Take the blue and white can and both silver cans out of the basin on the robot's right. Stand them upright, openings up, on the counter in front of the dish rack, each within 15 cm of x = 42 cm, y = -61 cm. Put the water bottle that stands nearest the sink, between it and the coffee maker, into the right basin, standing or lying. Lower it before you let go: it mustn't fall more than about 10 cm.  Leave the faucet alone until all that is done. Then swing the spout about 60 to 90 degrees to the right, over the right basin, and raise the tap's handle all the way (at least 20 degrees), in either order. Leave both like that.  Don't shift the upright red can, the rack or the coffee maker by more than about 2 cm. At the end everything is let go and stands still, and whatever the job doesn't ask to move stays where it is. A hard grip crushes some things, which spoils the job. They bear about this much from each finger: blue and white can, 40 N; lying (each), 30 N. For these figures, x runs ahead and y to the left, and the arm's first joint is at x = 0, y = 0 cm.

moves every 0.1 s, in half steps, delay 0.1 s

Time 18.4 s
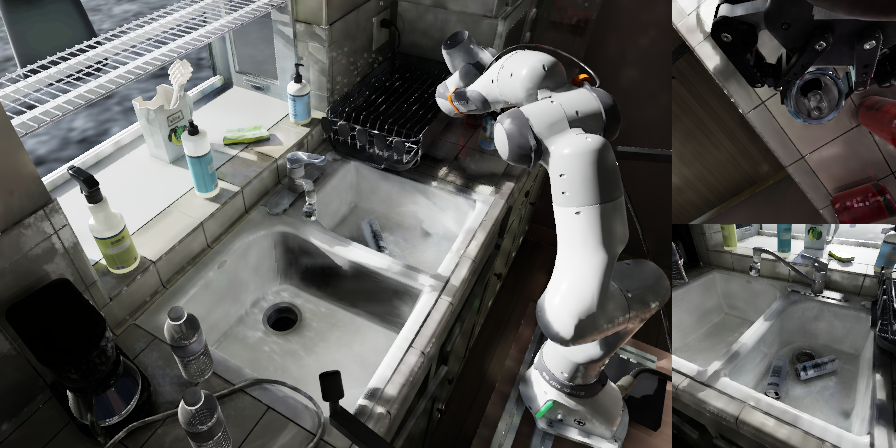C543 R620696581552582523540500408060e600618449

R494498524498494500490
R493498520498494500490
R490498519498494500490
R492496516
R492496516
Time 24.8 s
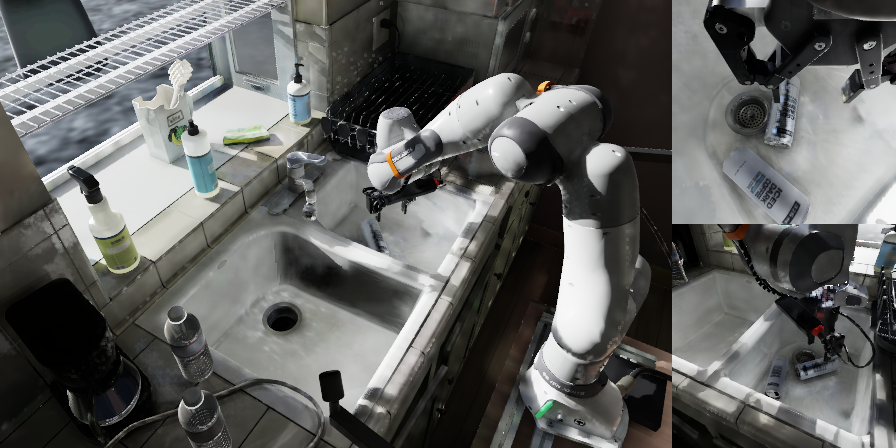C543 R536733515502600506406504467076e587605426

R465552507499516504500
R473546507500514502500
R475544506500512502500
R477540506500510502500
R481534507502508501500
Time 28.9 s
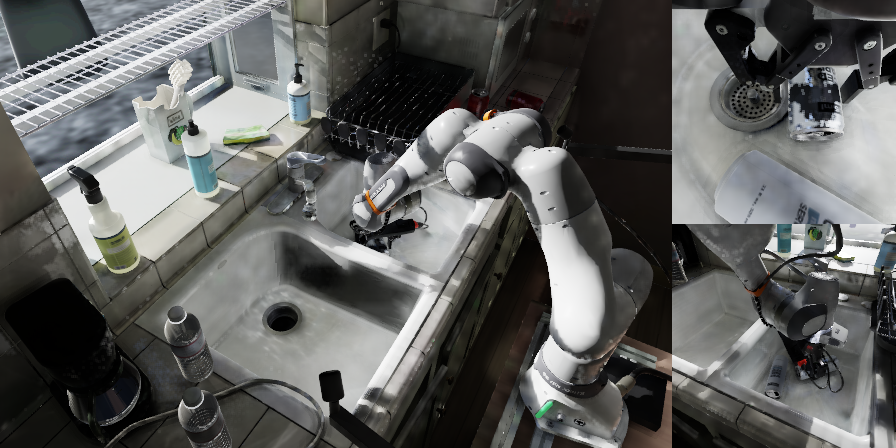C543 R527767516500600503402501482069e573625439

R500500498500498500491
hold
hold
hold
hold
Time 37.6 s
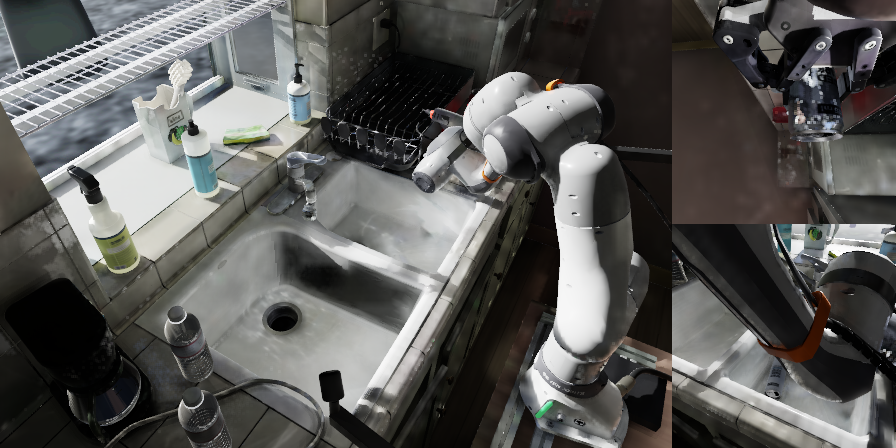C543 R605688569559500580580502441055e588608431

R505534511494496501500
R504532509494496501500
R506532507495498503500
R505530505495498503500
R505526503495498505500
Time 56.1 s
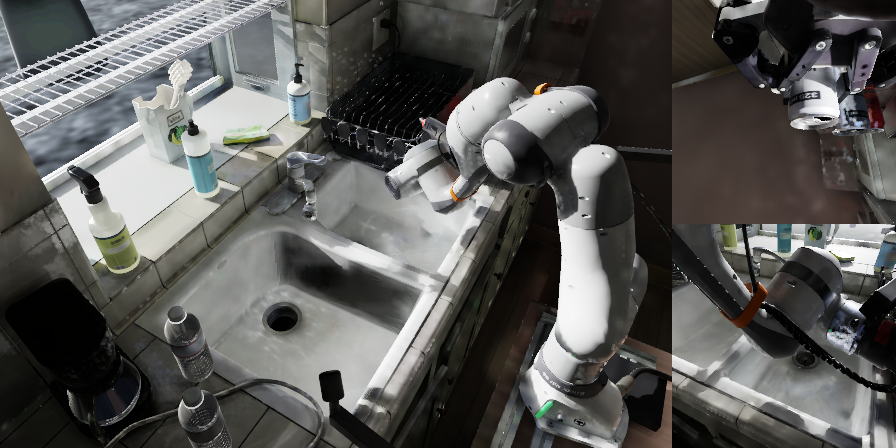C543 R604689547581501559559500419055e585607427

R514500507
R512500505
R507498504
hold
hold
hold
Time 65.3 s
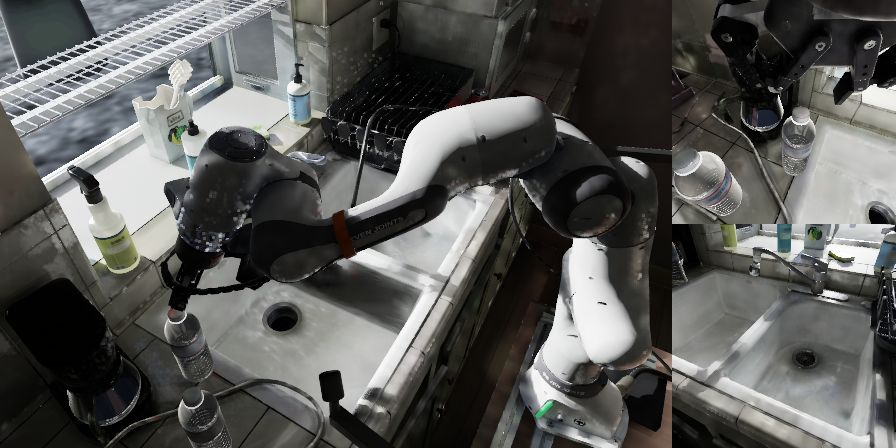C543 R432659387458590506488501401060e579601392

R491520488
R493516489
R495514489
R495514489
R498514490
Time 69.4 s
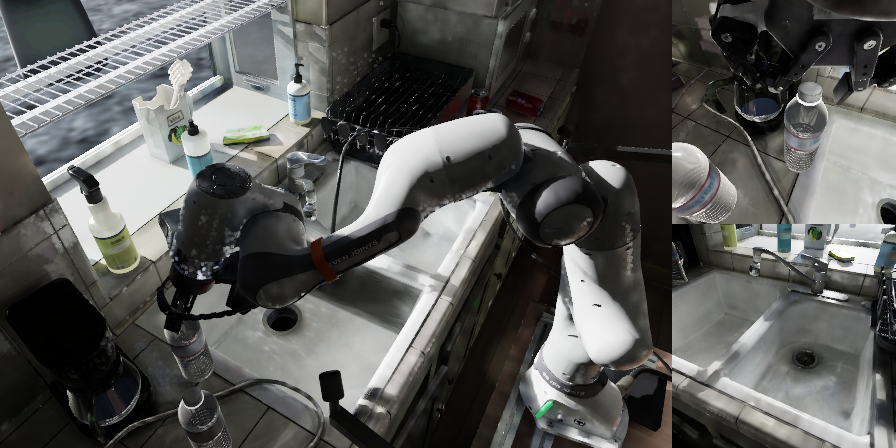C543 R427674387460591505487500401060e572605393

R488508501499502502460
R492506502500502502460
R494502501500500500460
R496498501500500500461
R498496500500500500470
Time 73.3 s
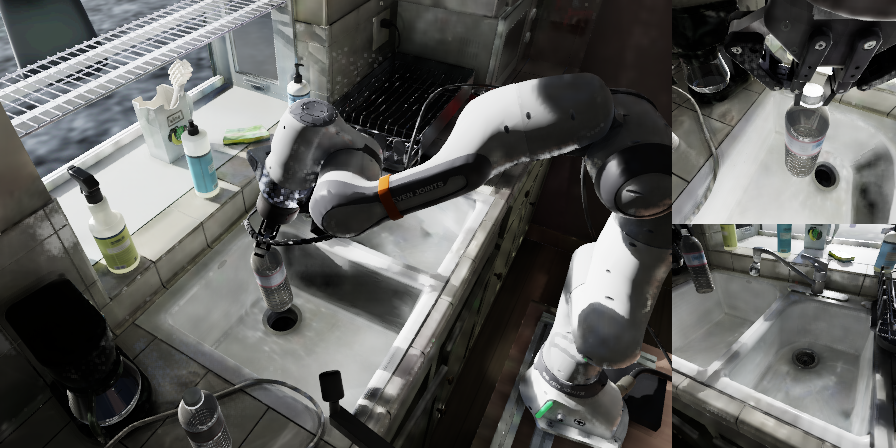C543 R462668424466593512483506402029e601593394

R567472564505498511490
R567472564505500511490
R567472564507500511490
R565472564507500511490
R565472564508500508490
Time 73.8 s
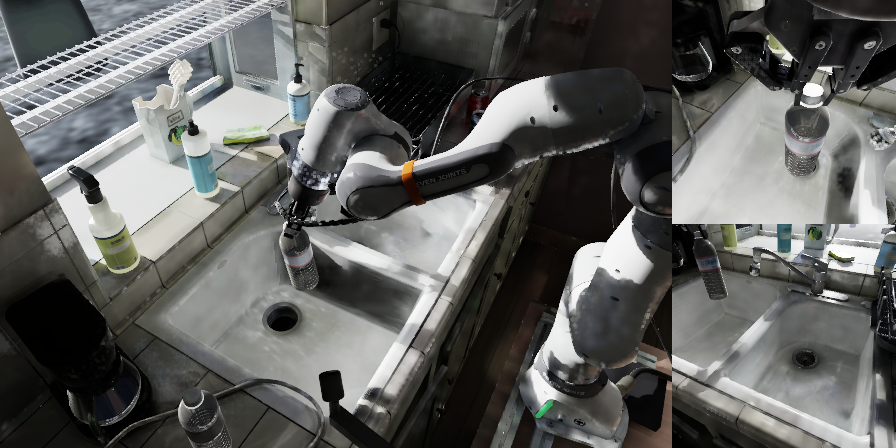C543 R474668436467593515481509402029e610591393

R566472566508500508490
R564472568510502508490
R565474570512502507490
R565474572516504506490
R563474571516504508490
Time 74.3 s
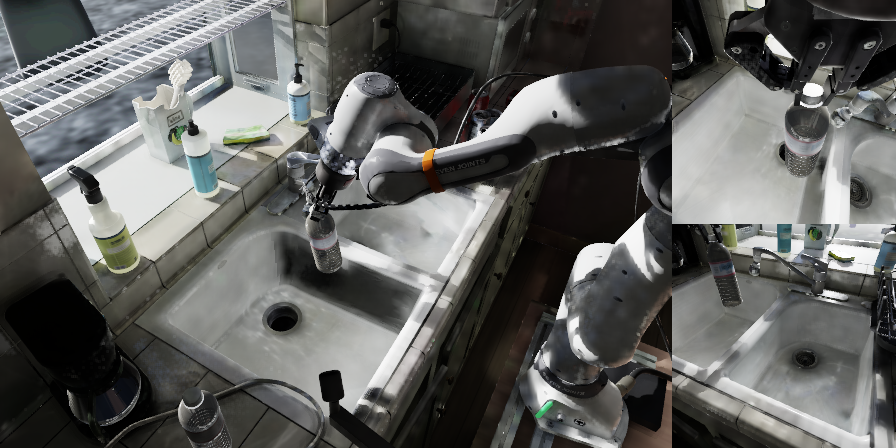C543 R489668449469593519478513403029e618591391

R563476573518506508490
R563478573520506507490
R563478573520508505490
R563484571520510505490
R561488571522514505490
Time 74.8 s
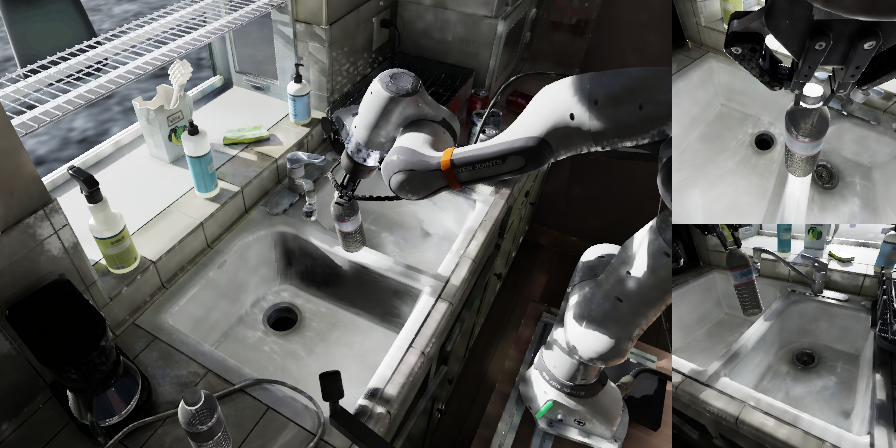C543 R502669463473592529473522406029e624591389

R559492570522516507490
R554504567516516508490
R550514562511516512490
R548520560507516513490
R545530557504518516490
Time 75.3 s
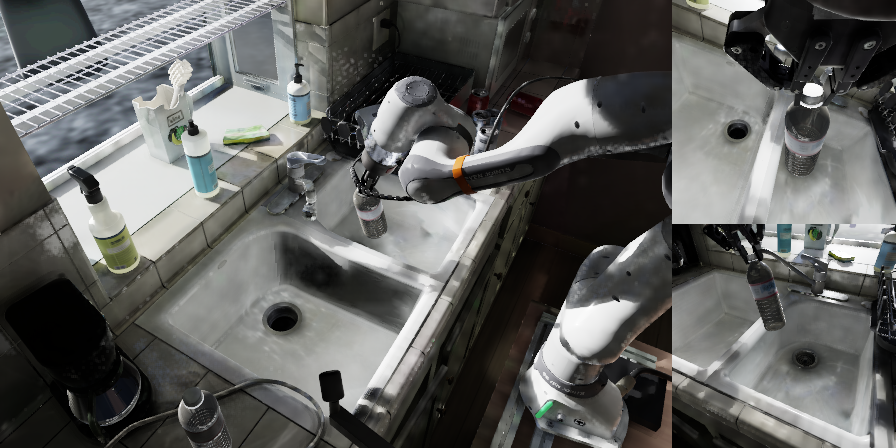C543 R513673474478590538466529411029e626591387

R542536553500520518490
R537540550499520519490
R533546550497520519490
R531552548495520520490
R526554547495520520490
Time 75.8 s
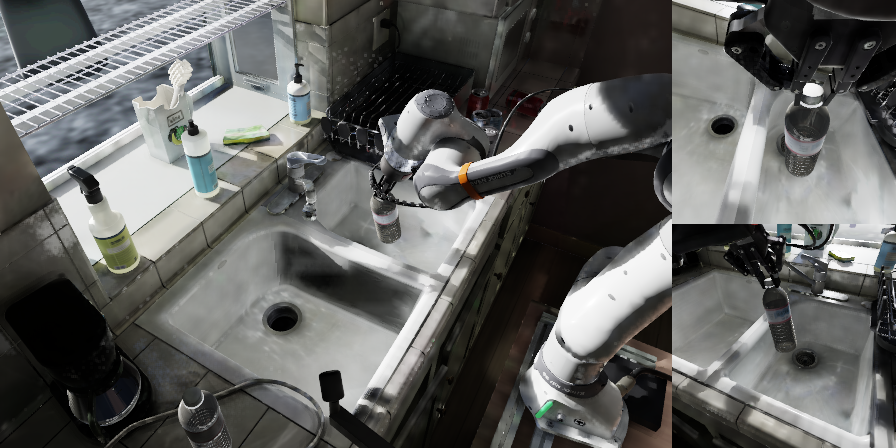C543 R524684483479590538453525415029e625591387

R526558545493522520490
R523558544491522523490
R521558544491524523490
R521560544493522520490
R522562546493522520490
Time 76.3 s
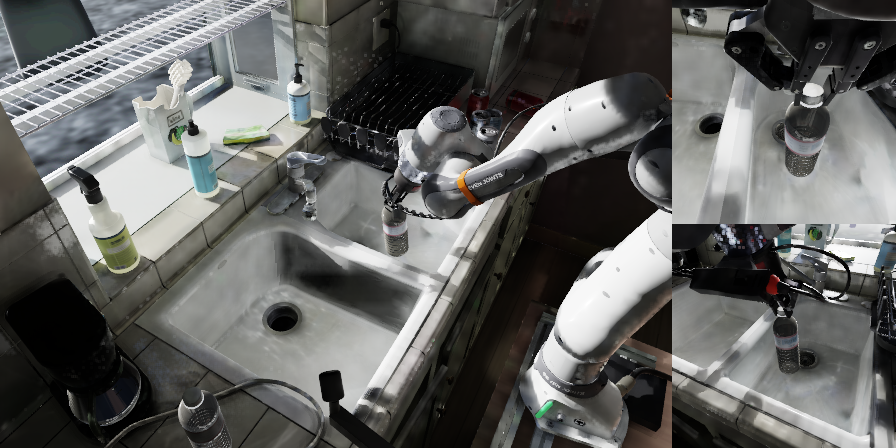C543 R534700490478591534439514422029e621591393

R519562545495522520490
R515556544496518517490
R510550539498514515490
R497526530501508512490
R492520527503506512490
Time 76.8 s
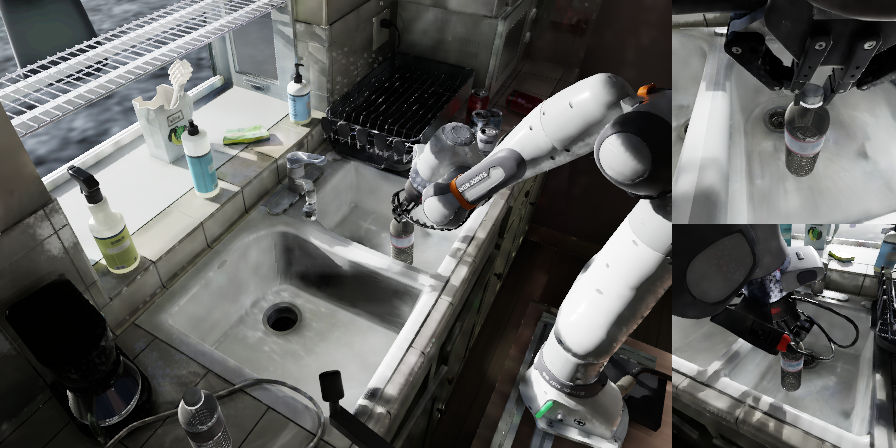C543 R541715495476592530428504431029e614592401

R490514525505504511490
R492514525505504511490
R492512525506502509490
R491506523506502509490
R489502523508500506490
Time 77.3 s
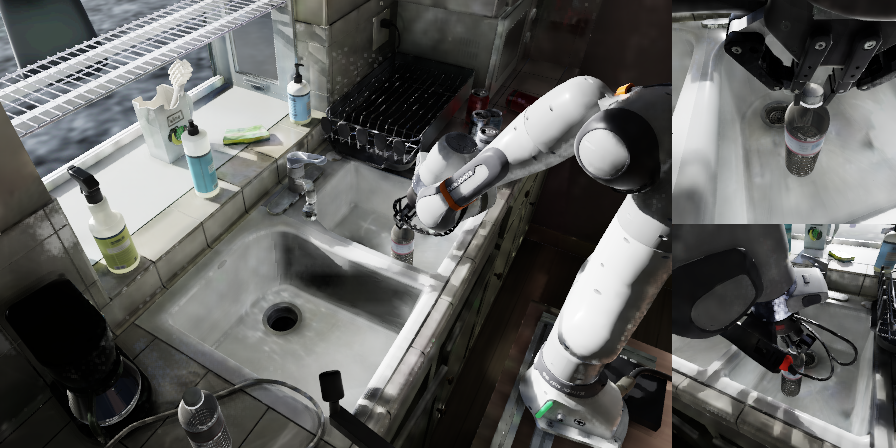C543 R542721496475592529425500433029e610593405

R489498523508500506490
R489496523510500506490
R489496523510500506490
R489494523510500506490
R491496523509500504490
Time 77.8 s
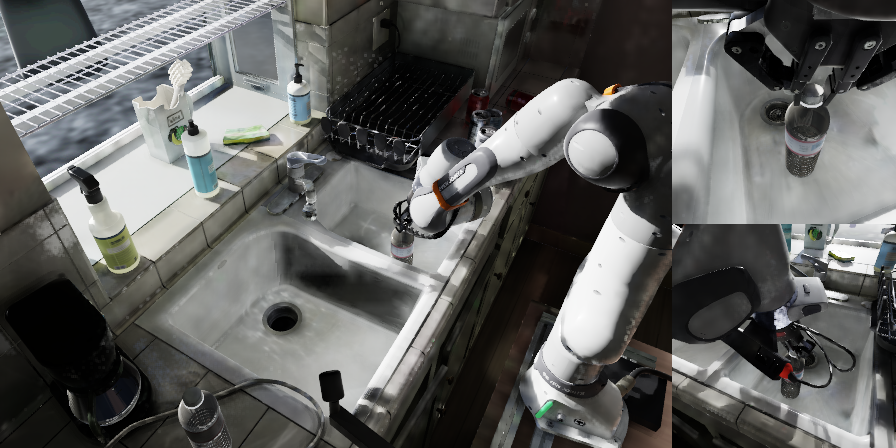C543 R542725496474592529425499434029e607593407

R493496522509500504490
R493496520509500502490
R493496520509498502490
R493496520507500502490
R495496520507500502490
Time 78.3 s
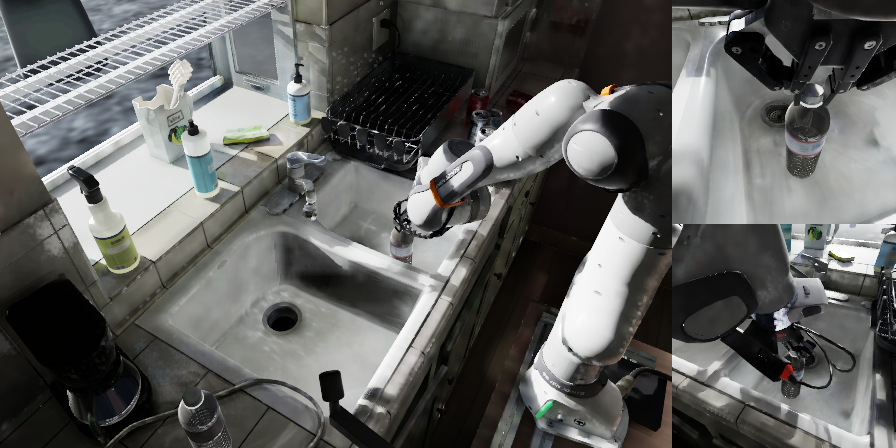C543 R542725496472592529425498434029e606593407

R493496520506500500490
R493496520508500500490
R493496520508500500490
R496498509504500501523
R500500500500500500523
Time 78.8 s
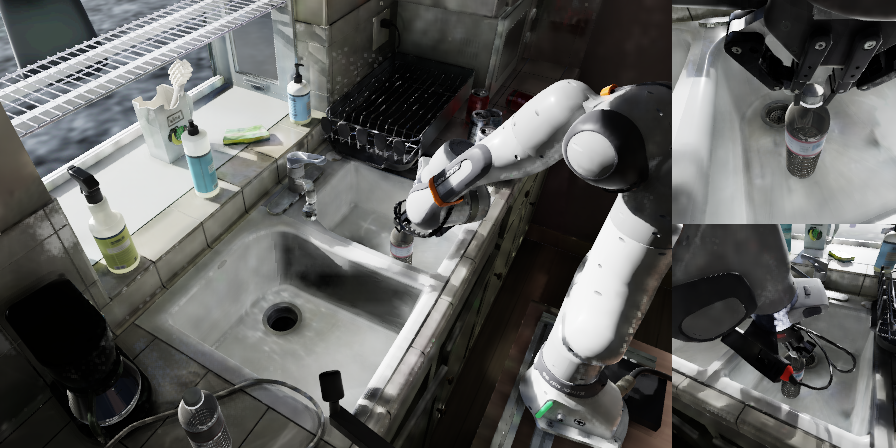C543 R542725496472591529425498434029e606593407

R499472496500500500523
R497440497500500502516
R475390500503502503507
R457350500504504507500
R429328503506506509460
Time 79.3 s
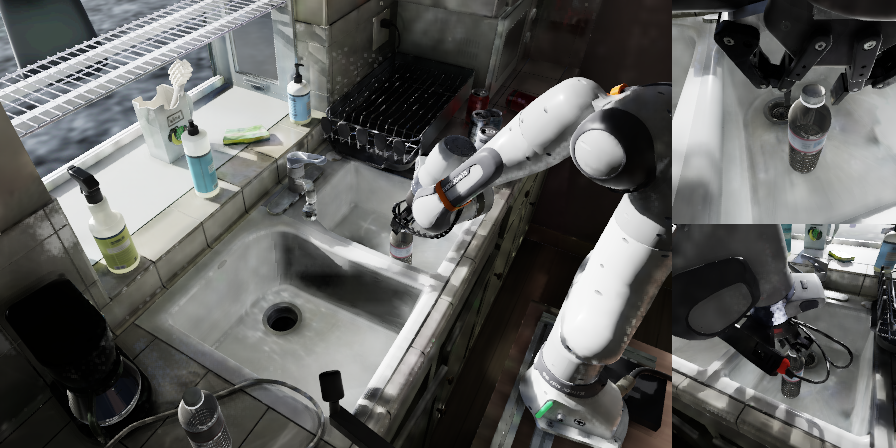C543 R540721494474593527425499433052e610593405

R442362506506506509460
R430370509506506507460
R420384512505506505460
R403382516507506504469
R387380520507506504478
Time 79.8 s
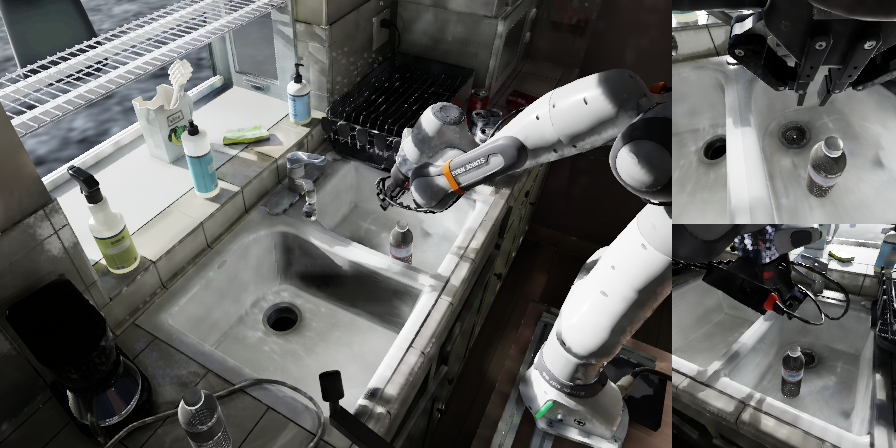C543 R528700492472592528424497435017e617591397

R382382521507506504488
R376386525505508503500
R370392526505508503500
R364396526505508503500
R359398521505508503500
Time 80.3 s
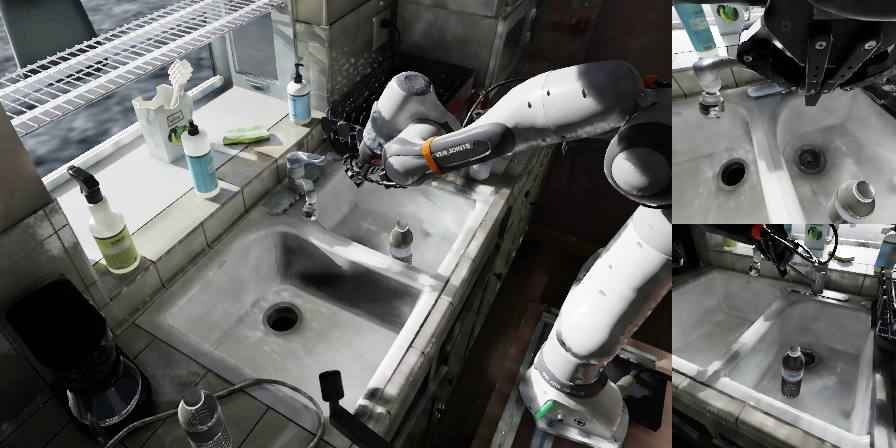C543 R511683492472591531423497437000e614591397

R366412515505508503500
R373424511507506502500
R383436509507506504500
R386454499507508504500
R388466491507508502500
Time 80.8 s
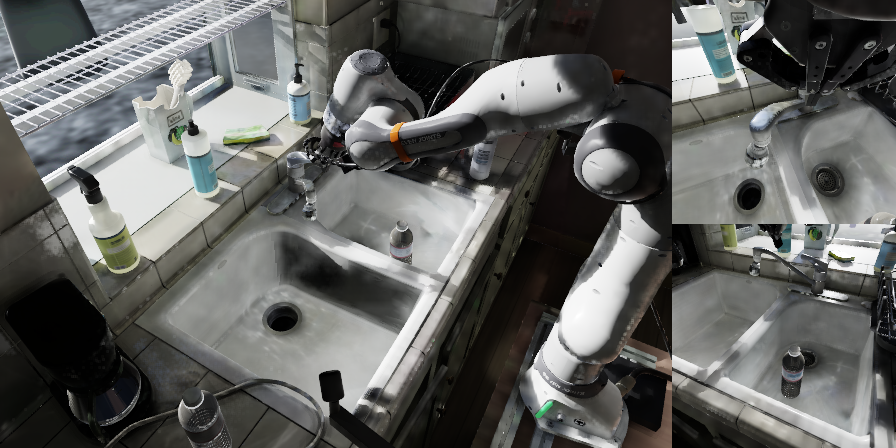C543 R489670491473590533420498440000e603593402

R388476482507508502500
R395494475507506502500
R404512468507506504500
R413524466507506504500
R443536469507506504500
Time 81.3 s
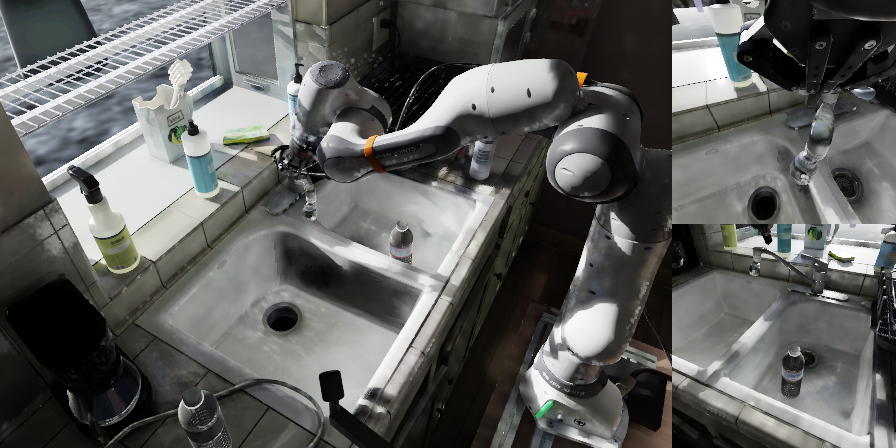C543 R473673484475590536418500443000e594596405

R467544473505504505500
R508524490506498507500
R543504500506492509500
R569484512506486509500
R592482514504484507500
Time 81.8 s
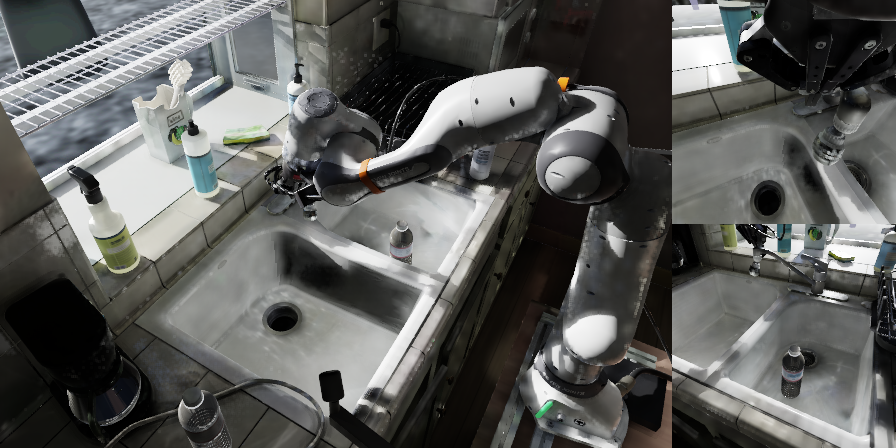C543 R472682480476590537418502443000e592597406

R600480520502482508500
R600480520502480508500
R595478526502480508500
R590478529502480510500
R583478535502480510500
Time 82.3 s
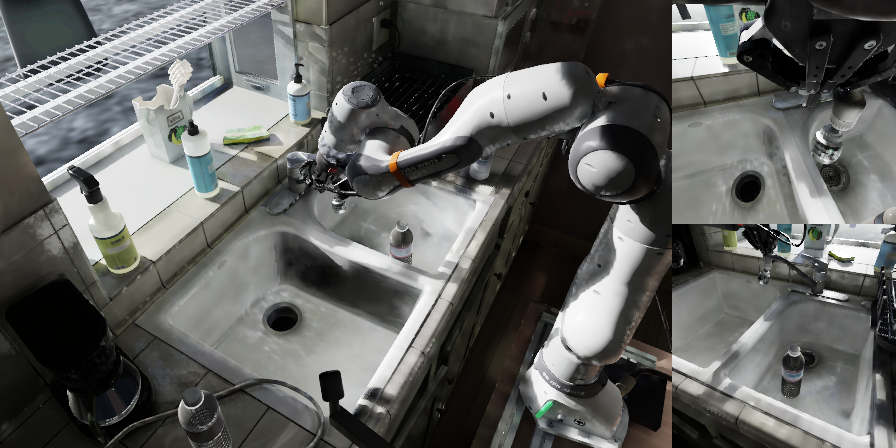C543 R490682486474590535423502436000e602593402

R579478542502480510500
R574478550504480509500
R570476557504480509500
R563476563504480509500
R558476568504480509500
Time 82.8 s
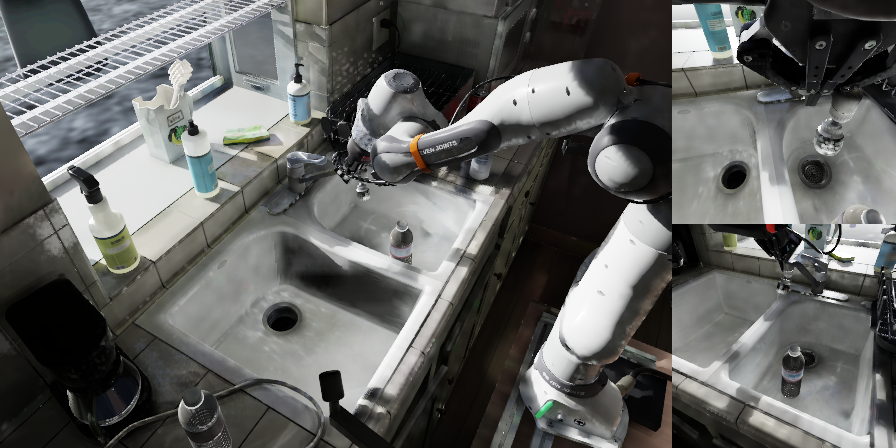C543 R504682494470590531430501429000e609592400

R552476576506480509500
R545476582506480507500
R536476586506482507500
R526476586506484507500
R513476577505486505500
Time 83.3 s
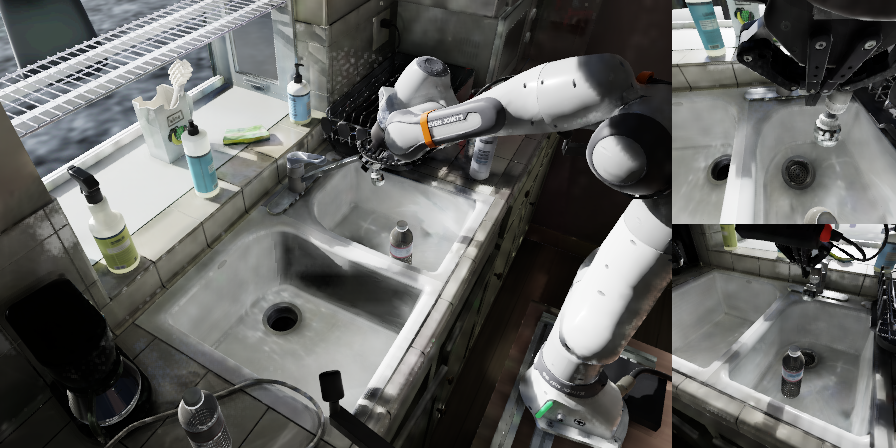C543 R516682507465590526439499421000e611592402

R503476571507488502500
R498474565507490502500
R495474561505492503500
R495474555505492505500
R495474553505494505500
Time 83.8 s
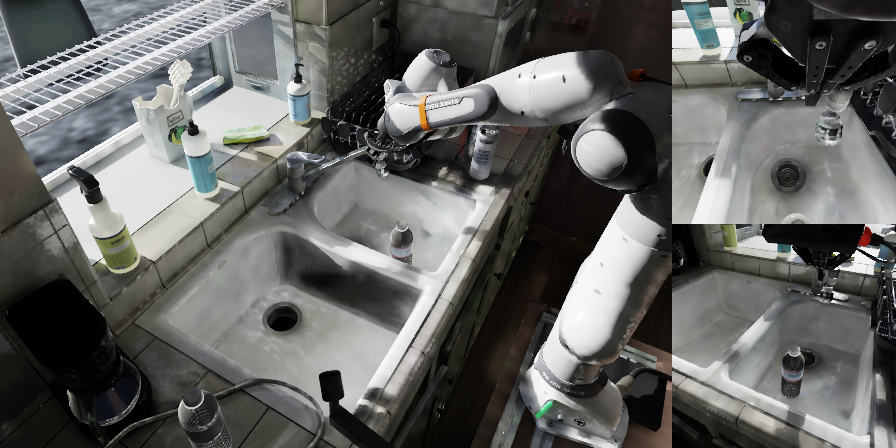C543 R520682515463590524443499418000e609593406

R494474549505494505500
R495472547505496503500
R494472543505496503500
R494472543505496503500
R494472541505496505500
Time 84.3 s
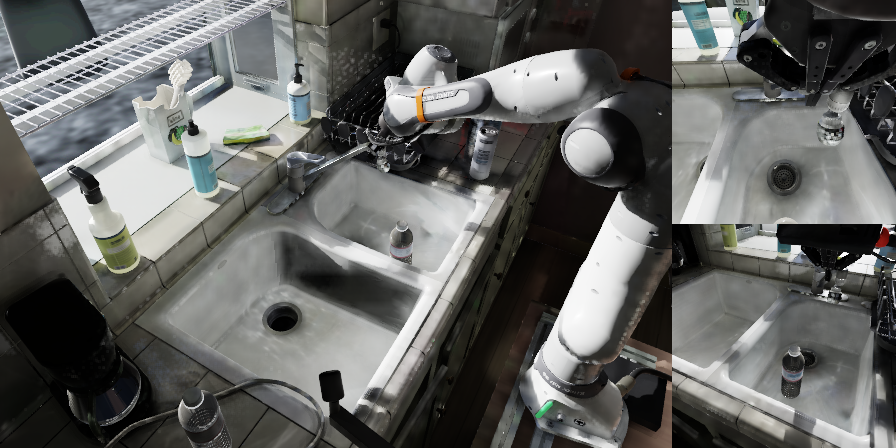C543 R520683519462590523445499416000e607594408

R493472537505496505500
R492472533505498505500
R493472529507498502500
R492472527507498502500
R492472525507498502500
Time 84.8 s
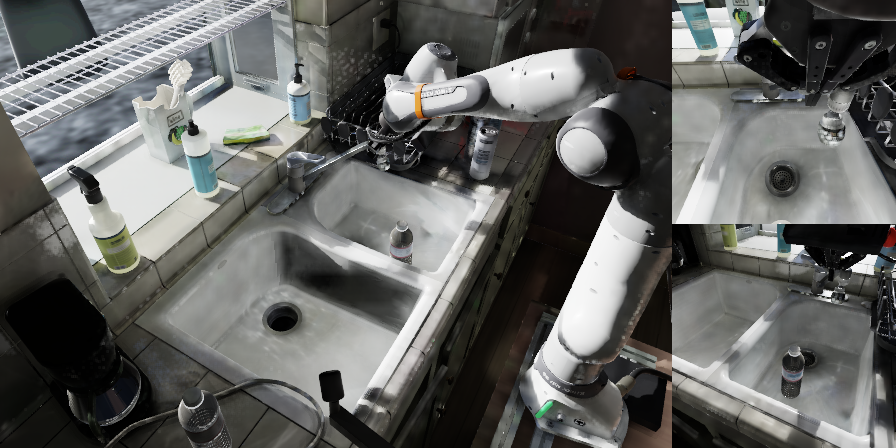C543 R520683520462590523446499416000e605594409

R492474525505498503500
R493476522505500503500
R496486516
R496494507
hold
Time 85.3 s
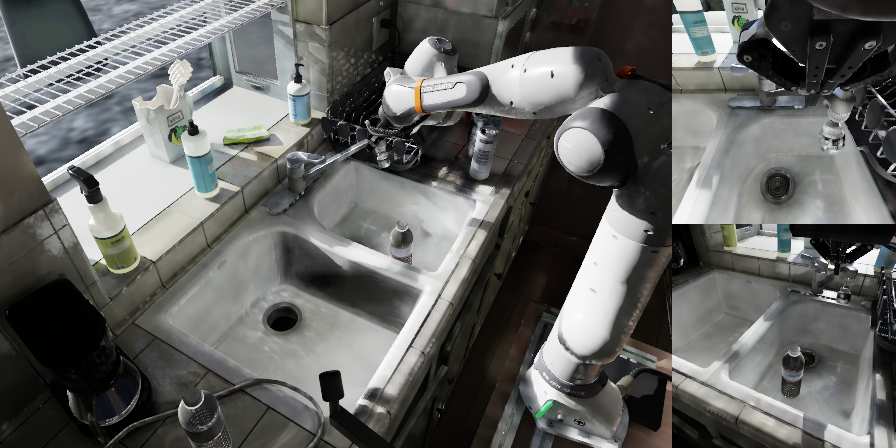C543 R520679524461589525447500415000e605594409

R498502499
R499502496
hold
hold
hold
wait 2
